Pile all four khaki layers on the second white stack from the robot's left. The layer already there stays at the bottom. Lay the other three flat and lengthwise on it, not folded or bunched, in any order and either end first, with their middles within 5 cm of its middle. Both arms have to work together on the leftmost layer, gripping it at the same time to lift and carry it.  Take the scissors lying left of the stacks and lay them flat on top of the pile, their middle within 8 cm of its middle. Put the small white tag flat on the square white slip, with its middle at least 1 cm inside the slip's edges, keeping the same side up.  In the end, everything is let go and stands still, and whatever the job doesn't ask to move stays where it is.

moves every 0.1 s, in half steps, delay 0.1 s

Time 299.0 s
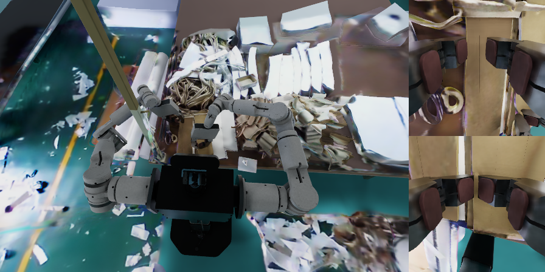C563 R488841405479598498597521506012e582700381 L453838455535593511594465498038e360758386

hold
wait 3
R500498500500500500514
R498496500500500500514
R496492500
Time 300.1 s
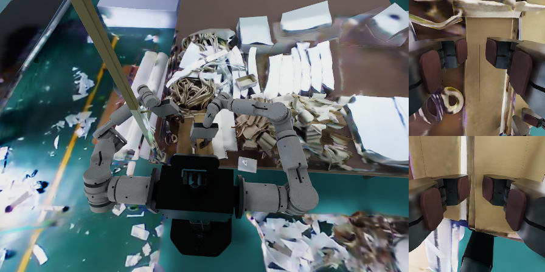C563 R487839405481598498598520506030e580699380 L453838455535593511594465498038e360758386

R484484501502506492500
R480494501500506492500
R476504501500504492500
R474510500502502494500
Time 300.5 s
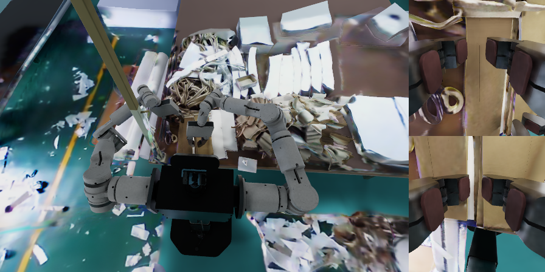C563 R483836406486599499599514502028e570698378 L453838455535593511594465498038e360758386

R472514500502502494500
R478512499500502494500
R482508501500502496500
R490504501
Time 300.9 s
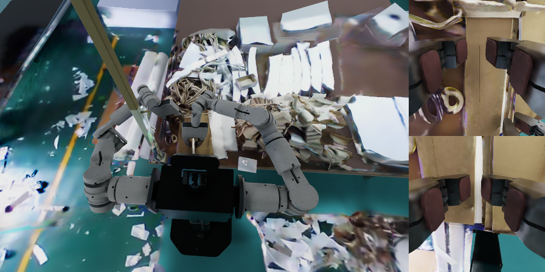C563 R478838406491600500600509500027e560701375 L453838455535593511594465498038e360758386

R498502498500500500505
R500500498500500500505
hold
hold
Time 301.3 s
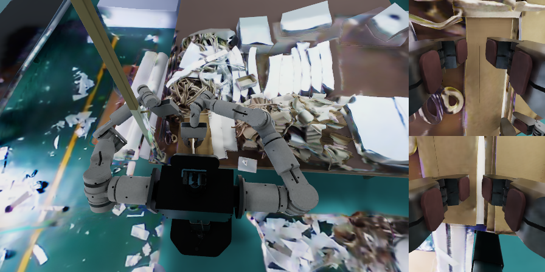C563 R478839406491600500600509500030e559702375 L453838455535593511594465498038e360758386

hold
R498504502 L498506500
R496508502 L496512500
R496512500 L496518498
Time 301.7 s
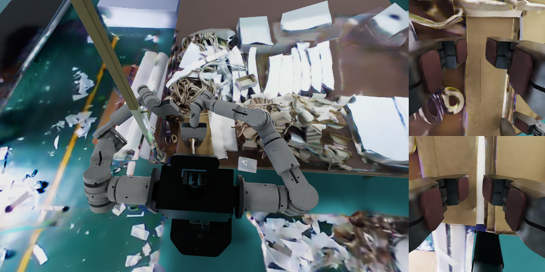C563 R478839406491600500600509500033e558703375 L453839455535593511594465498038e360759386

R494514500 L496520498
R496512500 L498518500
R500510500 L500514500e512518495
R500510500 L500512500e512518495
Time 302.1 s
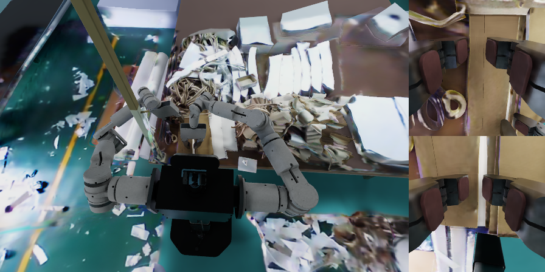C563 R477842406491600499600509500031e557705375 L452842455534593511594466498038e360761385

R500510500 L502512498
R500510500 L500510498
R500510498 L500510500
R500508500 L500510500
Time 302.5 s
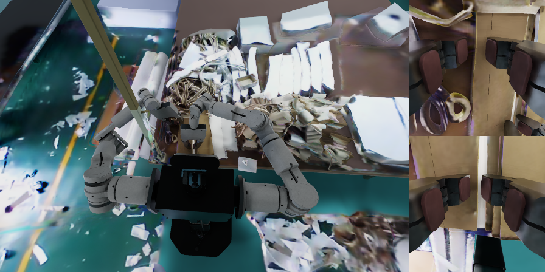C563 R477844406491600499600509500028e557706375 L452845455534593511594466498038e360763384

R500508500 L500510500
R500506500500500500493 L500506500500502502486
R500500500 L500500500500500500500
R500500500500500500507 L500500500500500500514
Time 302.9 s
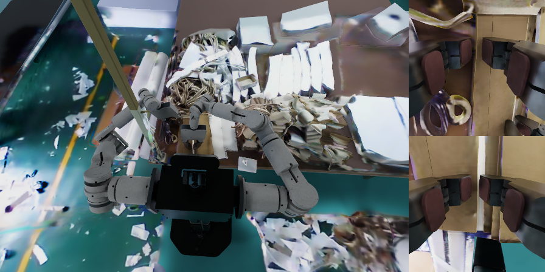C563 R477845406491600499600509500023e557707375 L452846455534593511594466498024e360764384

R500502500500500500508 L498504502500502502516
R500498500
R500496500 L502498500
hold
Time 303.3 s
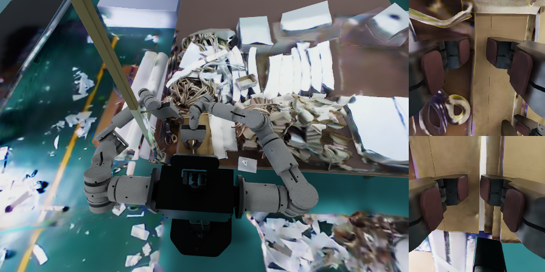C563 R476845406491600499600509499029e557707375 L452846455534593511594466498037e361764385

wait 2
L504500500500498502500
R502502500 L506500500498498506500
R502502498500500500493 L506500500498500506484
R502502500500500500493 L504500500498500506484
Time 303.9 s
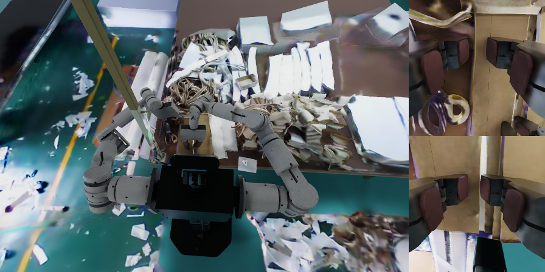C563 R476845406491600499600509499026e557707375 L452846455531594510595469499030e363763386

R500504500 L502502500
R500504500 L502504502e516512499
R500504500500500500491 L500506500500500500492e512516495
R500506500500500500491 L504506498500500500493
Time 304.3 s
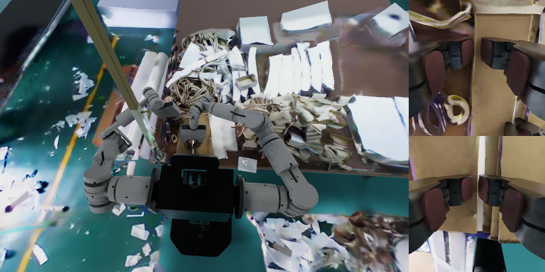C563 R477846406491600500600509499019e557707375 L452847455529595510596471498020e366763387

R500506500 L502506500
L500506500
R500502500 L500504498
hold
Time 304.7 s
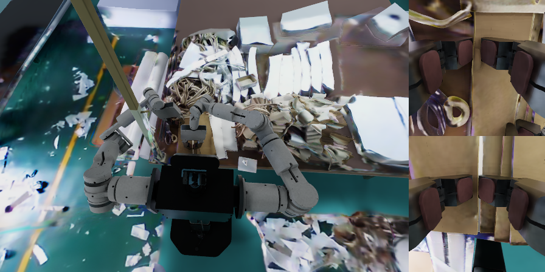C563 R477847406491600499600509499012e557708375 L452848455529595510596471499015e367764386

hold
Re504508504
Re504508504
hold
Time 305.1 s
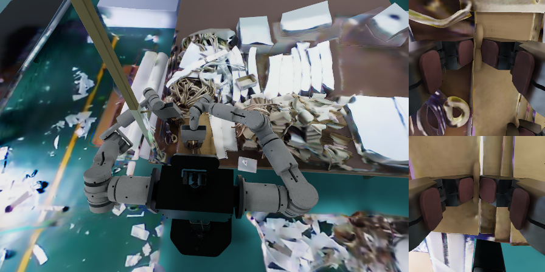C563 R477847406492600500600508500013e557708376 L453848455529595510596471499015e367764386

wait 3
R500496500 L500496500
R500492500 L500492500500500498500
R500482500 L502482500502500494500
R500474500500500502500 L502474500504502494500
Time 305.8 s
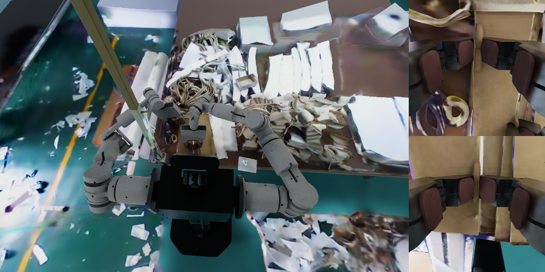C563 R477846405492600499600508500013e558708376 L453847455530595510596470498015e366764386

R500470500500500504500 L500470500504502494500
R502466502500500504500 L502466500504500492500
R502466504 L500466500502500492500
R502466504500502504500 L500466500502500492500
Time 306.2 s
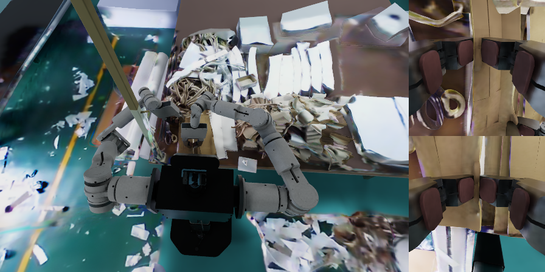C563 R477839406490599500599510500013e561703376 L454840454535593511594465497015e362764385

R502464502500500506500 L504464500502500492500
R506462502 L504464500500500492500
R506458504500500504500 L506460498500500492500
R506454504500500506500 L506454500499500490500
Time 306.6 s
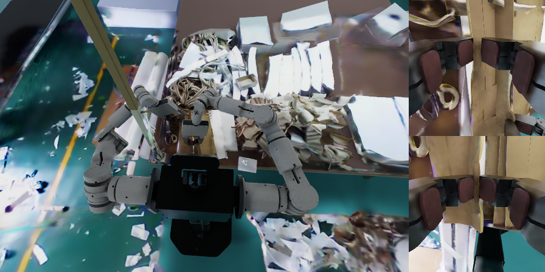C563 R477831406486599500599514500013e565698376 L455833454541590512591459497015e359763384

R510454505500500506500 L506452500499500490500
R510454505500498506500e532458492 L506454500499498490500
R510458503500498506500e527458490 L508460500502498492500
R512464505500500504500 L506464500502500494500
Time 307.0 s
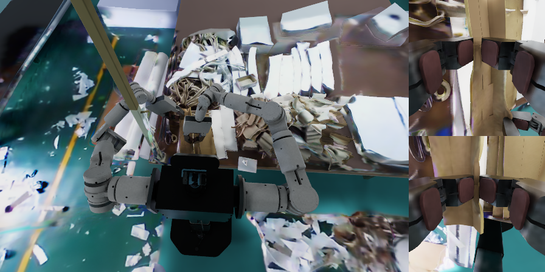C563 R479821406481598499598519501013e572691376 L457823453547587511588452498015e357761384

R508476504 L506474500500500494500
R504484504500500502500 L504482502
R502492502 L500492500
Re502488494
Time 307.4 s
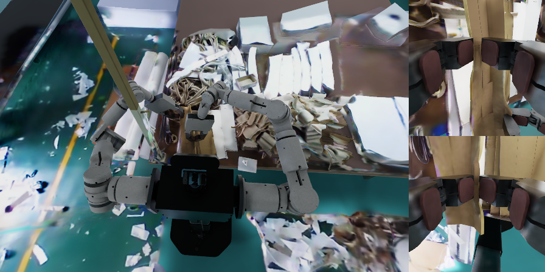C563 R481817407480598499598520502013e575688375 L458818453550586512586450498015e356760384

Re500488494
hold
hold
hold
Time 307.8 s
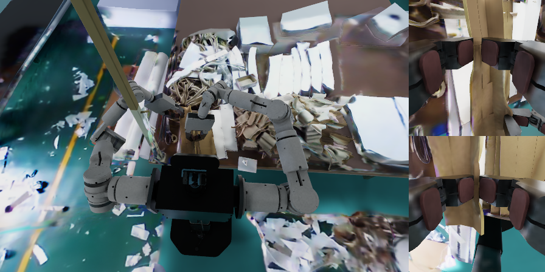C563 R481817407479598499598521501013e575687374 L458818453550586512586450498015e356760384

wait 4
R508500500 L508500500500500498500
R518502499 L516500501
R532502500500498502500 L528502498500498494500
R544502501 L538502496500498492500
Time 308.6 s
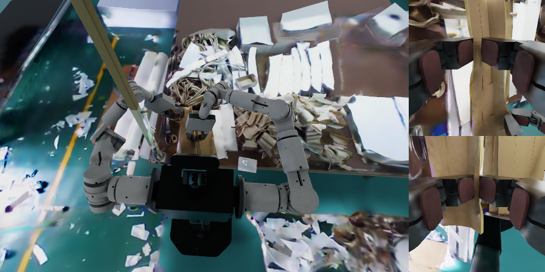C563 R483817407479598499598521502013e578686375 L458818453551585512586449499015e356761384

R552504503500496500500 L544506493500498494500
R556504501e544482495 L550504495500496492500
R554504501500496500500e542482493 L548506495500496492500
R552506503 L542508495500498494500
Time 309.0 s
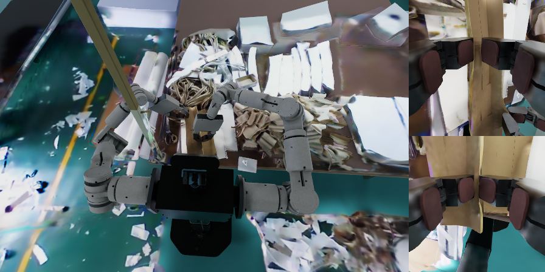C563 R494818407479598499598521505013e588684375 L468819453555582513583444502015e358765383

R546512503500498500500 L540512494500498494500
R546516503500496500500 L540516494498496494500
R544522501500496498500 L536526494498496496500
R542528499500496498500 L536530496498498496500
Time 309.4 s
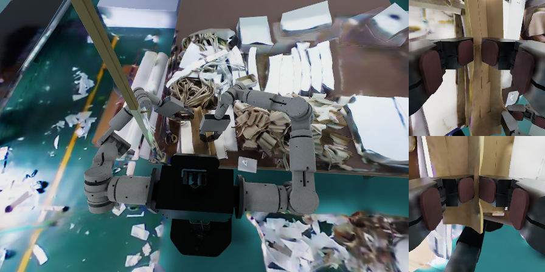C563 R504820407479598498597521508013e596683375 L476822452558580515580440504015e362769382

R532532500 L528532494
R526532500500498498500 L520532497498498498500
R516534499 L510534497
R508534498500498496500 L504534498
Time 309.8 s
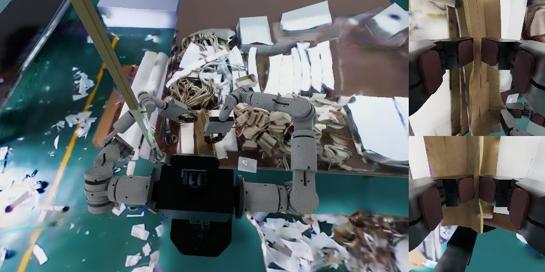C563 R510827408480598498597520510013e599686376 L482828452560579514579439506015e364774380

R508536498 L500536500
R506538498500500496500 L500538500500498500500
R504534496500500494500 L502536500
R504532496 L500534500
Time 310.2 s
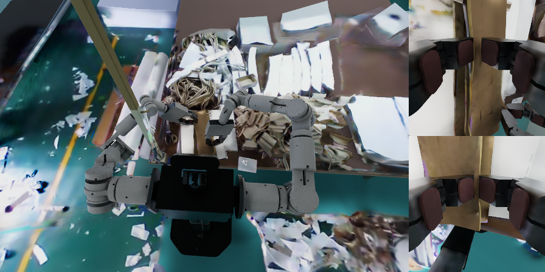C563 R512835407483599497598517511013e597689377 L482835452560579515579439506015e364777378

R502524498502500498500 L500524500e496500498
R502516496 L500516500500500502500e496498500
R500508498 L498510500
hold
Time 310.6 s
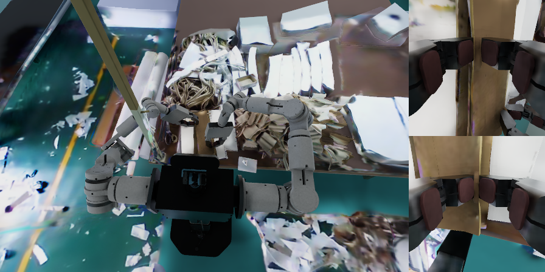C563 R513839406485599498598515511013e595691378 L483840452560579515579439506015e365778377

hold
hold
R502498500500500498516 L500498500500500500524
R504496500500500498516 L496498500500500500524
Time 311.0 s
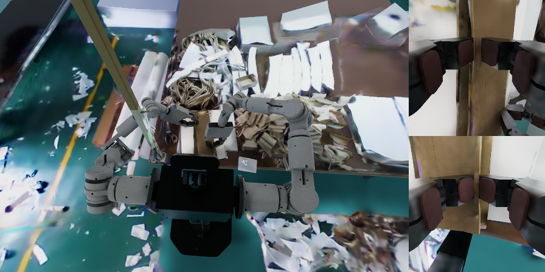C563 R512839406485599498598515511018e595691378 L483840452560579515579439506024e365778377

R502492500 L494496500500500500506
R504488500 L492494500
R502476502 L488488501
R500468504 L482482501
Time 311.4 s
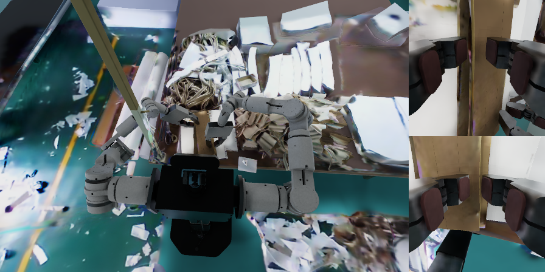C563 R513838407486599499598514511029e594689378 L482840452560579515579439506038e364778377

R494462506 L474472500
R492460504 L468468500
R479466509502494504540 L462468500
R465474512504488508540 L460468498
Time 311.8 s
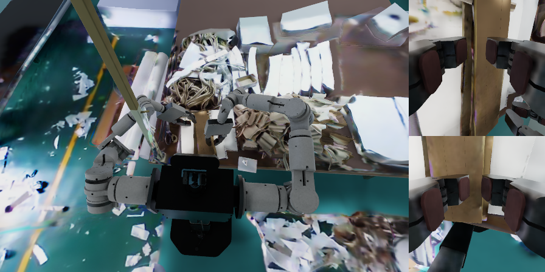C563 R512830407486599498598514513043e595686376 L476834451560579514579439506037e360775377

R447480515507480516536 L454470499500500502540
R429482518509472521525 L446472497500502506540
R423486519511468523508 L434472494501504510535
R419490519514466525500 L425470492499504514524
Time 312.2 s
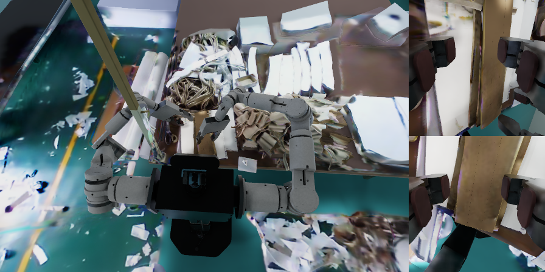C563 R498825411473596501591526531093e598689378 L465828450557581513581442506085e353771377

R429496518515468523500 L417468493499506516507
R435500516515468523500e521538513 L415466491499508518500
R437502518518466525500e529548512 L413470491499508520500
R441504522522464527500 L413470489499508522500
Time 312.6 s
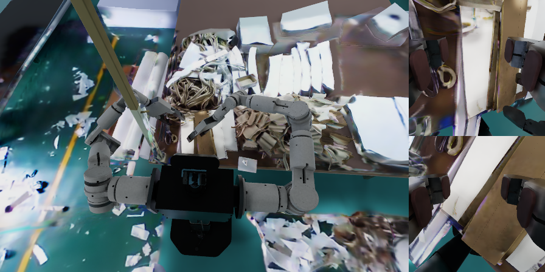C563 R482824416454589504573536558094e604699381 L448821447547588510588452501101e348760380

R443508519524462527500 L419474489499508522500e483440513
R443510519526464527500e531588510 L423476491499508520500e487448511
R447512515524468525500e522584505 L433478492499506518500
R453514513523470523500 L445480493499506514500
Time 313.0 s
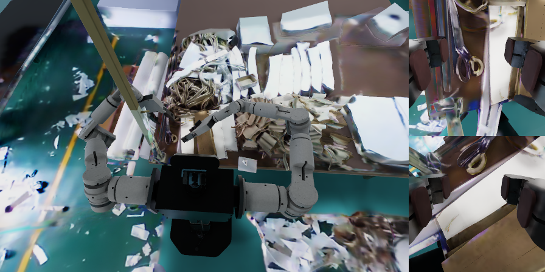C563 R469825419436577503544533583094e611717383 L431817445533594506594467496101e345750383

R454520509525472523500 L464488496501504510500
R454522505523476521500 L476492499500502506500
R456530503523476521500e494570494 L490496499
R456536503527476520500 Le510512501
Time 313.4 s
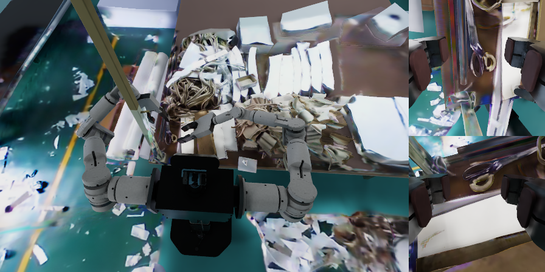C563 R458828422423563503520520596094e614737383 L423814444527596505596473493101e345746384

R462536500523480519500 Le510516501
R464536498521482517500
R474526502515488511500
R484518497508492508500
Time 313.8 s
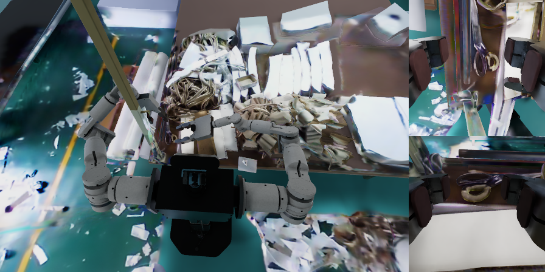C563 R451836424415552502504502600094e611751381 L421815444526597505597475494101e346747384

R492508498504496504500
R496502498
hold
hold
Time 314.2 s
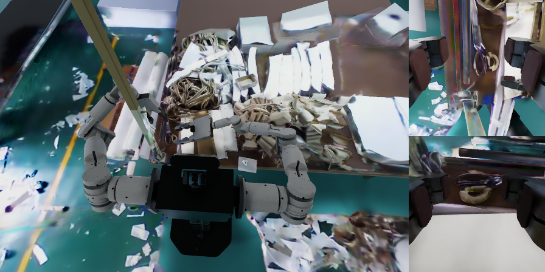C563 R450837425413550501501499600094e609754380 L421815444526597505597475494101e346747384

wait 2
R496504500
R492508500
R484512499
R478518499e470494506
R476518499e466492506
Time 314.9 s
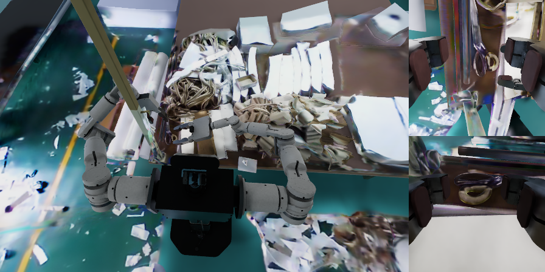C563 R447839424413550501501500600094e607755380 L421815444526597505597475494101e346747384

R478520497
R482516497498498500500
R488512499
R494504500
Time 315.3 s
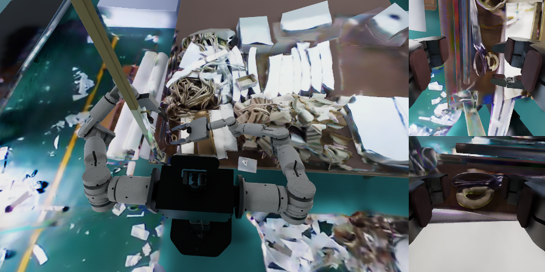C563 R443842425413550501501500600094e601755381 L421815444526597505597475494101e346747384

Re496488504
Re496488504
hold
R500502500
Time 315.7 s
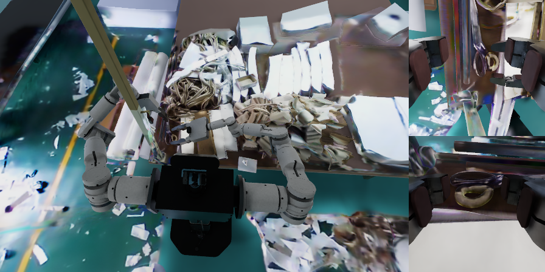C563 R443843425413550501501501600094e600754381 L421815444526597505597475494101e346747384

R500504500
hold
R500504500
R500506500e490482507
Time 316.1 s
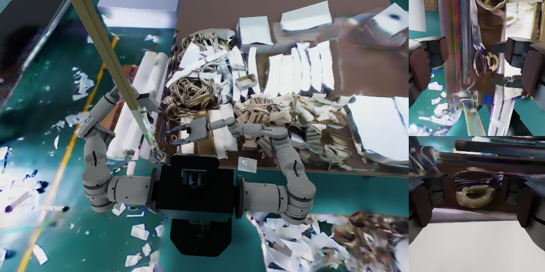C563 R443843425413550500501501600094e600754381 L421815444526597505597475494101e346747384

Re488476507
R502506498
R500504500
hold
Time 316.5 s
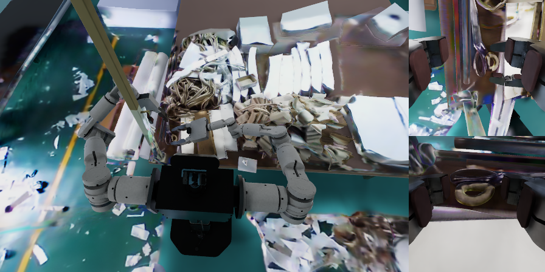C563 R443844425413550500501501600094e598752382 L421815444526597505597475494101e346747384

R500504502
R500506500e492486502
Re490484505
R500500500
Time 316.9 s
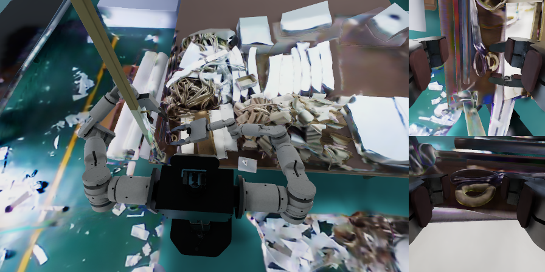C563 R442845425413549500501501600094e597751382 L421815444526597505597475494101e346747384

R500500500
hold
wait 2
R500500500500500500480
R500502500500502500480
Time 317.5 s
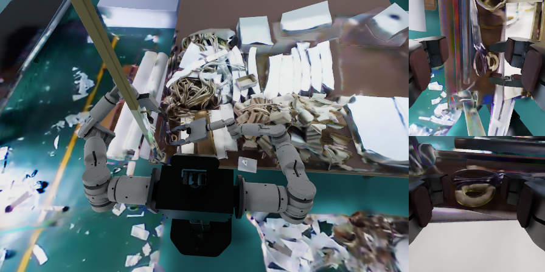C563 R442845425413550500501501600085e597750382 L421815444526597505597475494101e346747384

R502502502
R502500500500500500505
R500500500500500500495
R498502500500500500493
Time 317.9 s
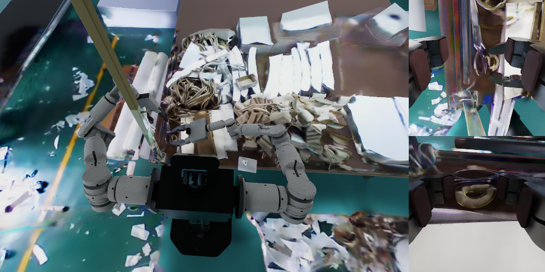C563 R442845424413550501501501600071e597750382 L421815444526597505597475494101e346747384

R498502500500500500507e490490503
R500502500e492488502
R502504498500500500495
R500504500
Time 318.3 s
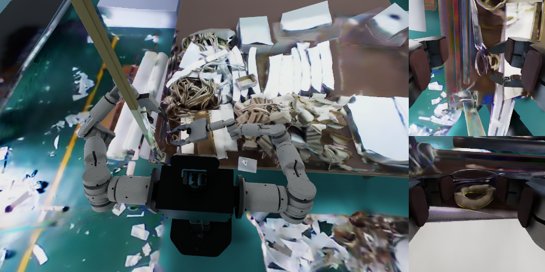C563 R442845425413550501502501600061e596749382 L421815444526597505597475494101e346747384

R500502500500500500509
R500502500
R500500500500500500507
R500500500
